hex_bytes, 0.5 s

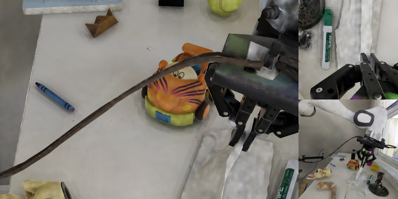R 104 389 360, -18 98 8, -93 -20 29, 10. Camera 470, 0 68 73, 100 0 0

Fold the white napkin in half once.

7FD8007FD81180E7F26FA
